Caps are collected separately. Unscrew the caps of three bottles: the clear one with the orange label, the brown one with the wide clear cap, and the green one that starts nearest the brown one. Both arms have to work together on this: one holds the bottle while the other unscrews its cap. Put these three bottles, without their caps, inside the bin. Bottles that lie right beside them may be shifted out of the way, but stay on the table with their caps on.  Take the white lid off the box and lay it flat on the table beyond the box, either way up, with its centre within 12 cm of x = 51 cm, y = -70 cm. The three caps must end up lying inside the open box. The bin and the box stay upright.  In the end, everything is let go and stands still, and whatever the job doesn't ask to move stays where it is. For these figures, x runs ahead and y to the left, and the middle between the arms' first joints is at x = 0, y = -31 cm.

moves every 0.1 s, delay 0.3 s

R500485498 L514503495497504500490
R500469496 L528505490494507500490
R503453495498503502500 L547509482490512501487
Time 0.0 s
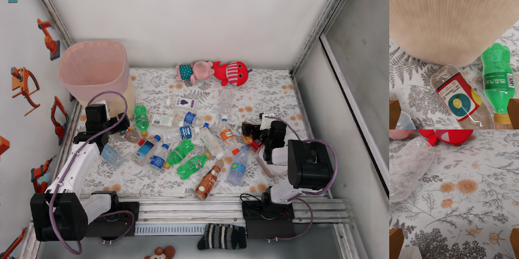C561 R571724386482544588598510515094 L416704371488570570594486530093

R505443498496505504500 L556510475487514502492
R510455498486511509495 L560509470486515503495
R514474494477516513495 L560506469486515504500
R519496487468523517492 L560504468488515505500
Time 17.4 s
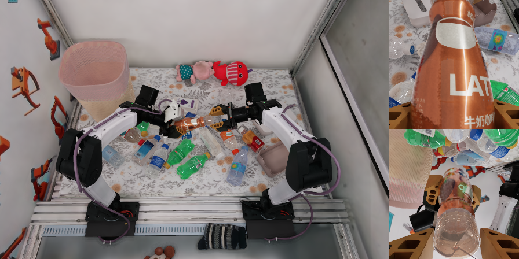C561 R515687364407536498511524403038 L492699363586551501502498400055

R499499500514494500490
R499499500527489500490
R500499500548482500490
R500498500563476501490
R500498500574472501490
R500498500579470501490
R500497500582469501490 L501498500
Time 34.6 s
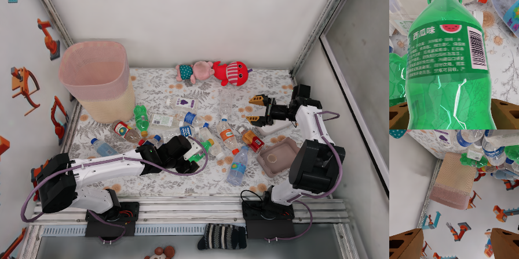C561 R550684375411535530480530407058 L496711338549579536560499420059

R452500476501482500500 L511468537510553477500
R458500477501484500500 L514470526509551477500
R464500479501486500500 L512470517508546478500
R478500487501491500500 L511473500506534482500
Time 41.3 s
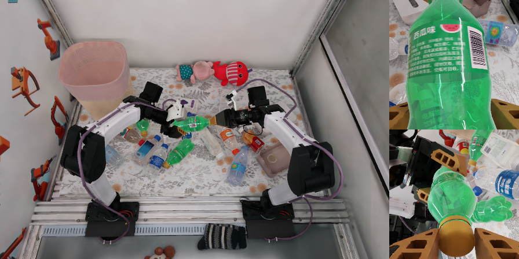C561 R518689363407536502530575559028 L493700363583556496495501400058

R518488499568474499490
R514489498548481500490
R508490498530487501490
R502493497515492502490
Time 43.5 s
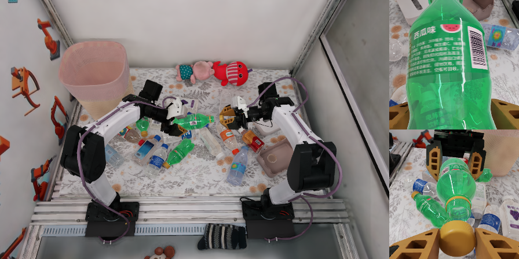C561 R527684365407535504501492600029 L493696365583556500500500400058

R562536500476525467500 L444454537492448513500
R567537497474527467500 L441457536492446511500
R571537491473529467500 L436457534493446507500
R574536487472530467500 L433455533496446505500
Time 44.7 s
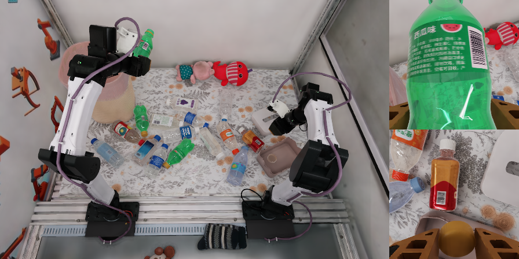C561 R584703364473595516575511566029 L449643399528558576594499466058

R527554485491509485500 L420530522490469503500
R520553493496506488500 L425542521487467504500
R516547498499504490500 L435557518483466505500
R514542500500503491500 L440566515481464506500
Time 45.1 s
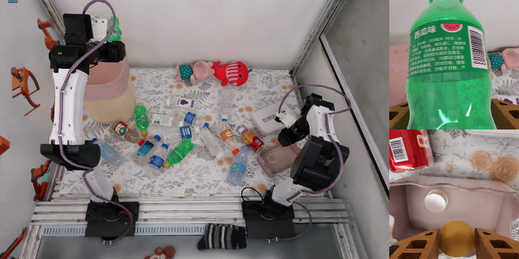C561 R597718355491600500587508549029 L422641408504559581600496498058

R513532501500502492500 L450574510478466506500
R512525500500502492500 L456577506476468507500
R511516498500502493500 L464580499474474507500
R509511495499502493500 L470582492473480507500
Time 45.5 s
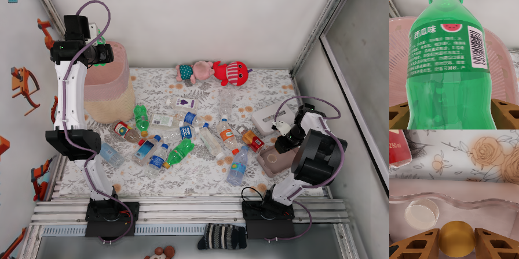C561 R598731354493600499588507547029 L408660414483573567597499525058

R508509493498502494500 L477583484472488505500
R507508492497502494500 L481585481471495502500
R507508491496502495500 L486586480472502499500
R507508490496502495500 L493585482474508495500
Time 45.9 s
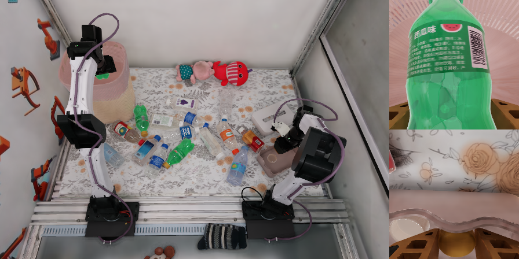C561 R599733356494600502588504547029 L404680417474584547592507539058

R506506491496502495500 L502574486479514492500
R505504494498502496500 L508561494486518490500
R503502498 L510547500493517491500
L510538502496516492500
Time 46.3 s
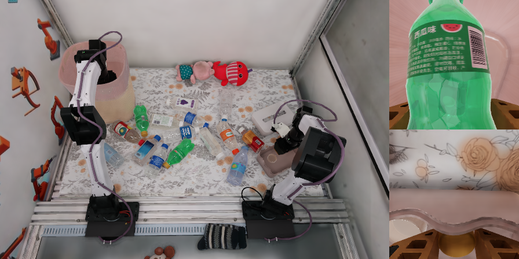C561 R600734355497600500589503546029 L402705412482595524594510533058

L505528502497511495500
L500521501497507498500
L496519498496504501500
L494519496495502502500
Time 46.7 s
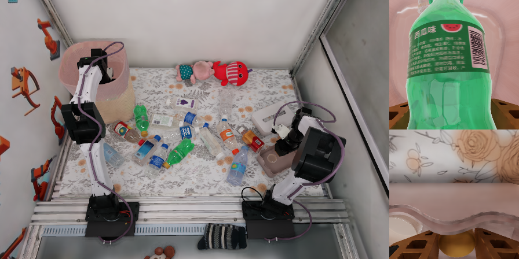C561 R601735354499600499589501545029 L406713412495597523598501520058

R499499500500499501514 L493519495495501503517
R499499500500499501511 L492519495495501503517
R499499500500499501507 L493517494495501503511
L494513495496500503500
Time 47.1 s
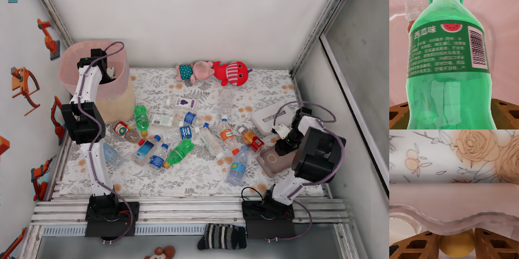C561 R601735354500600499589501545031 L407714413498597525599498516061

L496506497498500502500
L496501498
L497499499
L497499499
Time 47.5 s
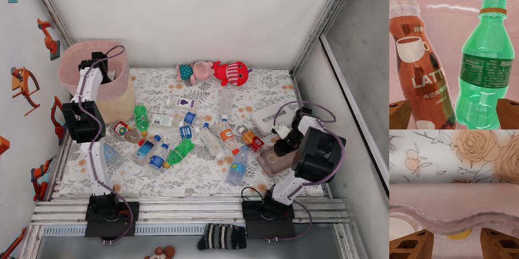C561 R601735354500600499589501545040 L406719412499598521599498515074

L498498499
L499498500
L500498500
L500498500
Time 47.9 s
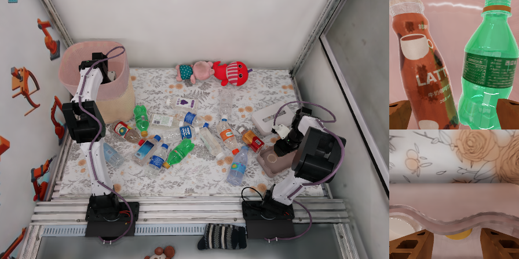C561 R601735354500600499589501545040 L406719412497598520599500515074

L500498500
L500498500
L500498500
L500498500
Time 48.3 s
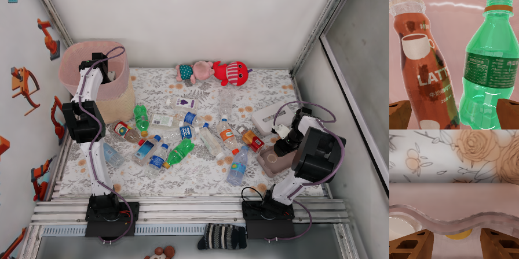C561 R601735354500600499589501546040 L405719412497598520599500515074

L501498500
L501498500
L501498500
R500487501 L496485506504493499500
R500475501 L492473512508486498500
R500458502 L488453520514477496500
R500445501 L487437525519470495500
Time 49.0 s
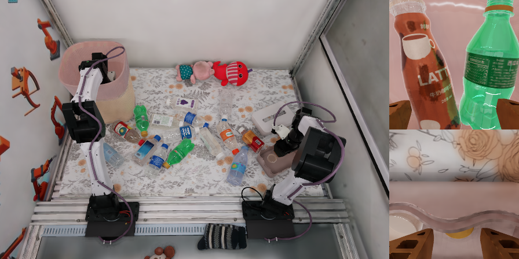C561 R601735353499600498589502546040 L405719412497598520599500515074

R499441500503506499500 L491426522522467494500
R498443498504511498500 L495421518523467493500
R497454499507522498500 L503415510524469493500
R498461503510532497500 L508404506526472493500
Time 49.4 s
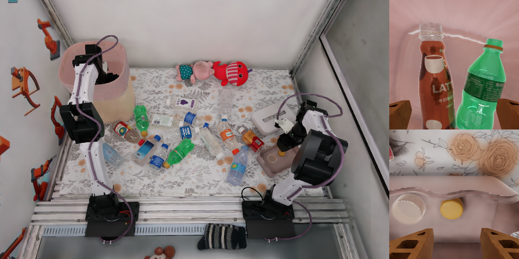C561 R602721357500600501589499545040 L401705420493593536593493537074

R499470509516542497500 L517400498527477494500
R501474516521550497500 L527399494527482496500
R502475522526554499507 L539406487525489499500
R503478526529556500507 L544410485523494502500
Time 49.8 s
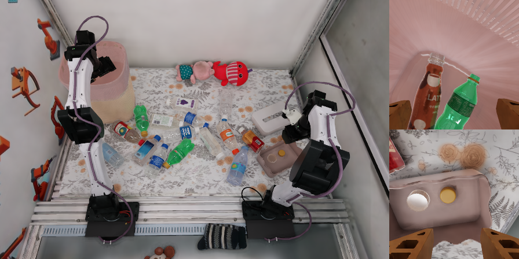C561 R602709357503600509597495523040 L400684425485584553579478557074

R504481527531556504506 L551422481519501507500
R504481529534556506500 L555430480517506511500
R505479529537555509500 L562445474511510515500
R505476530539554511500 L565454473508513518500
